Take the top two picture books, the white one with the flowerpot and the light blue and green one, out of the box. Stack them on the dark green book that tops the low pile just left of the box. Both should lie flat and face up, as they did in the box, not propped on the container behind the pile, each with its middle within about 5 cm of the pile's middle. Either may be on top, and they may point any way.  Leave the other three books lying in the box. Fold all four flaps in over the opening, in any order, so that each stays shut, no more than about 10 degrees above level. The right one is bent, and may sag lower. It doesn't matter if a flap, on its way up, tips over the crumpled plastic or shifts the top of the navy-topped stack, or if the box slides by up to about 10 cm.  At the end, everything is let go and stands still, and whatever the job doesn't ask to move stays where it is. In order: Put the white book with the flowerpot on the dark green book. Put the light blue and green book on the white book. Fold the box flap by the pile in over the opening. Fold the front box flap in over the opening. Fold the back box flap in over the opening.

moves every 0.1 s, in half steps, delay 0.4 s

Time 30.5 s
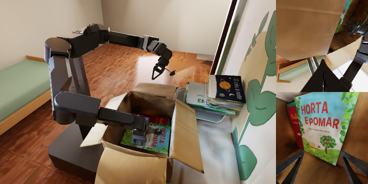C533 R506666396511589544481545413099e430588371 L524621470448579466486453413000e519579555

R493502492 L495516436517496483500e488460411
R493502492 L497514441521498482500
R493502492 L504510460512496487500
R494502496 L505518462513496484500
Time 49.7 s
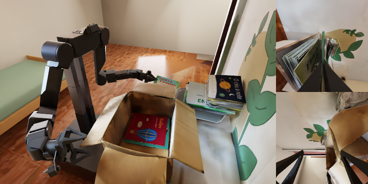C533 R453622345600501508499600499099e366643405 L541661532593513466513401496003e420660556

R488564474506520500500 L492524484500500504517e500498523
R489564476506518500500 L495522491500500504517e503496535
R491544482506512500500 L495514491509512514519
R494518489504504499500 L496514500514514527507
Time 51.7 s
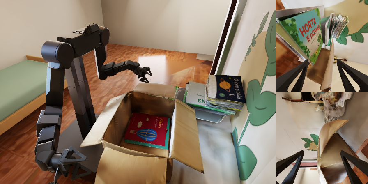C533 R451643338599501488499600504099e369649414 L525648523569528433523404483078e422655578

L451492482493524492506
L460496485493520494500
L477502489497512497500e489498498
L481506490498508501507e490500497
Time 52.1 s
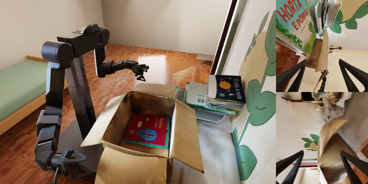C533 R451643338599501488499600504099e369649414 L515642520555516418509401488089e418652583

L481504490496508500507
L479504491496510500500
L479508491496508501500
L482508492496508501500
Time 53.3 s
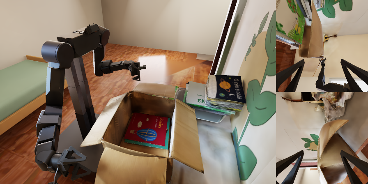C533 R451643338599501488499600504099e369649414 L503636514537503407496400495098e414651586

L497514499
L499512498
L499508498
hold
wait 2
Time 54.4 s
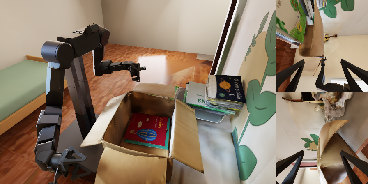C533 R451643338599501488499600504099e370649414 L503638514537504407498400495098e414651585

R558520495503498501483 L527510445497500499484
R554520495503500503489 L525508448499500498490
R532500494501500502472 L519492470497500499471
R511486494500498500479 L515474490496500500477
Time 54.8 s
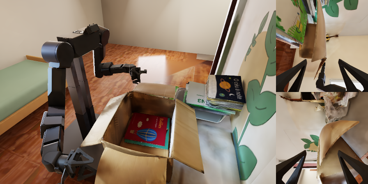C533 R460642336599500487500600503082e375649412 L505643506536504407499400495082e416653581

R498476488498498501467 L514462508497500499465
R495468487496500501480 L513450512497500497480
R494460485494500500467 L514440516497498493466
R494456489494500500480 L514440520497498491479
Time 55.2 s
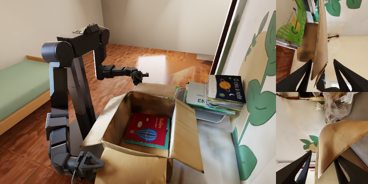C533 R468643335599501487500600503043e381648408 L508645498536505407502400496043e421656575

R497466493496500500491 L512452515497498491490
R496492495 L514476514502498493500
R488502496 L504484516502498495500
R484502497 L498484518502496495500
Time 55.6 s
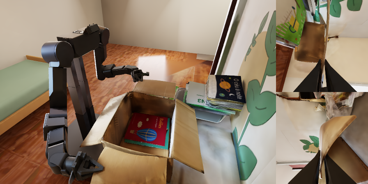C533 R467638333599502488499600502007e380647406 L508640498535503407504400498006e422656575

R480502499 L494484519502496495500
R476502498 L491486521502496495499
R472504500 L491488521
R470508499 L490490519
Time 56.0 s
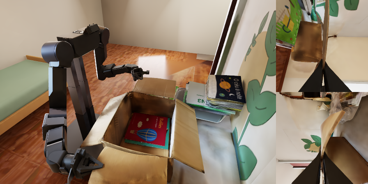C533 R467635333599500489500600501004e380646405 L508637498535502406503400500001e423656575

R475508496 L494490517
R481508494 L500490517
R485508495 L504492516
R485508495 L506492515
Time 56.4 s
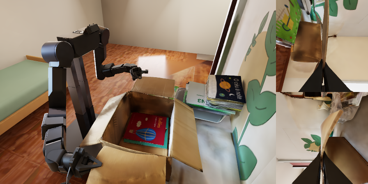C533 R465634334599501490499600500003e379646406 L505637500535502406502400499001e421656576

R485508495 L506492515
R485508495 L506492515
R487508494 L505492513
R489506493 L507494512
R489506493 L507496512
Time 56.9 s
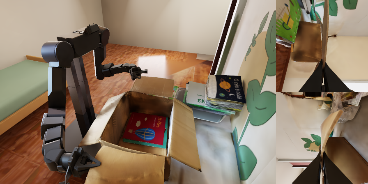C533 R465634334599501490499600500003e378646406 L505636500535501406502400499001e420655576

R491506493 L507496512
R491506493 L507496512
R491506493 L507496512
R491506493 L509496512
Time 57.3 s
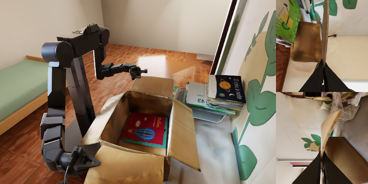C533 R464634334599501490499600500003e377646406 L504636500535501406502400499001e420655577

R491506493 L509496512
R491506493 L509496512
R491506493 L509496512
R491506493 L509496512
R489508476502498499518 L512476510503502497515
R487510460502494499518 L517454506502508495515
R487512443503494501534 L522434502501512487528
R500504449502490499522 L519420489501514485518
R505498462503488501532 L515426490500514487526
R508494469503488503522 L515424488499516485517
R510460488500486500526 L515426484500514487525
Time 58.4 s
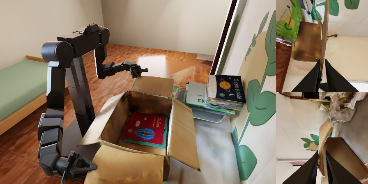C533 R461636328600501492498600499028e377643402 L506632502531503405502400497021e425655579

R512434498499486498515 L516422479501514487517
R511406511495486498522 L512418468501514485521
R514386520491484499515 L508416459498514484513
R517374534487482499521e482458464 L505414449496516484518
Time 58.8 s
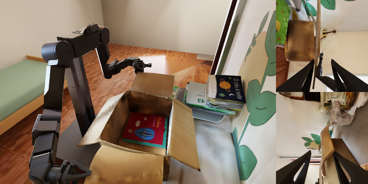C533 R460633321600501499499600501065e378637393 L510621500523503403499400497052e439654580

R520376542486482497514e483458466 L505416449499516485512
R522398560484484502508 L504416447499516485519
R527412573484484502500 L504420447498516484513
R530428581484484502500 L502436448501512485512
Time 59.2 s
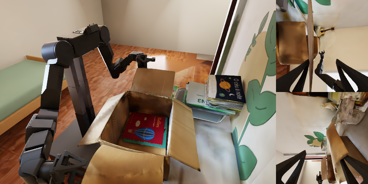C533 R460618322600501506499600502089e377633389 L513609496517502402493400497074e453652577

R529440577484486502500 L502454448502510489505
R527450573485486501500 L500466449502510493500e552482455
R527460578486486503500 L502472444502508493500e548482450
R530468581484488504500 L498470437501508491500
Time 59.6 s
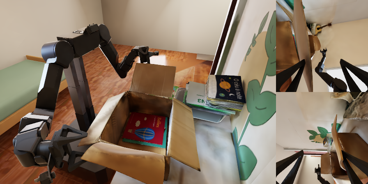C533 R462599331599501514500600494100e374628385 L514595487509501400485401498095e469647571

R531472582484486504500e518508502 L498476439504508492500
R530482587484486504500e520510503 L498476439504508492500
R533484588486488503500 L498478439504508492500
R534494592487486505500 L496478437505508492500
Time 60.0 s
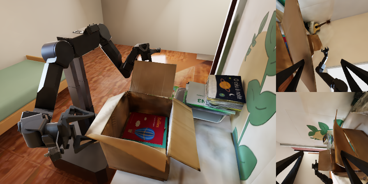C533 R466590343598504519498599487100e374627384 L514589479505502400479402497098e479644564

R536502591485486506500 L495484436505506490500
R537510589485486506500 L493488434507506489500
R535514587485486506500 L491494437507506491500
R534526581486488509491 L490498438509506490500
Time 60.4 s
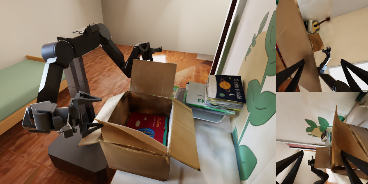C533 R470587356597510523495597478100e376627384 L514585469502504400474403496098e486640558

R534536581485488510491 L487502437510506488500
R534540579487486511494 L485506437510506488500
R533544577487486511492 L484508435511506489500e519480459
R534552573486488514492e517510504 L484512435511504489500e517480455
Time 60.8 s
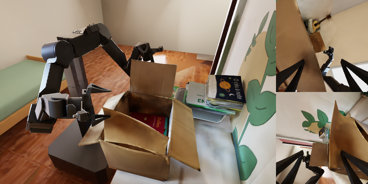C533 R476589370595518527491594467096e376627384 L514584458501508400467406492098e492635551

R531554572486488514500e517508504 L480510435509506490500
R530558570488486513492 L482516441512506487496
R529562562486486514492 L485522442513504489500
R527562554486488514495 L485522444513504489500
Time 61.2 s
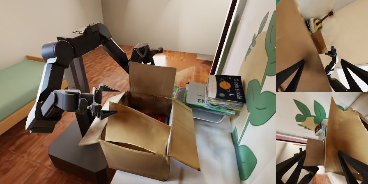C533 R481595379592527528486590458084e377626383 L512586449500514401461409487098e495632546

R526566546485488516491 L484528446514504491492
R524572542485488516491 L486534450515504490493
R524572536487488516495 L486536452514504491500
R524572530487490518495 L483544449515504488494
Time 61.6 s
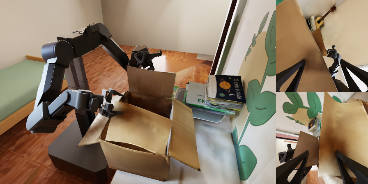C533 R487607389587540529480583447072e380626383 L509590438500521402454413481095e498629540

R525576521485492518495 L483552444519502487493
R516554515490492512500 L486540456516504492495
R512550508494492513500 L485542461515504490493
R513552501492494514500 L490552461519504487493
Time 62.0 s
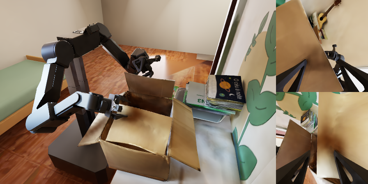C533 R490619394582550529476575439062e381626382 L508596431501528404449417475086e499627536

R511544500493496511500 L486546467515504490500
R511544500493496511500 L488548473515504490493
R510548498492494512500 L491558476519504487493
R508540499495496510500 L492550478517504489500
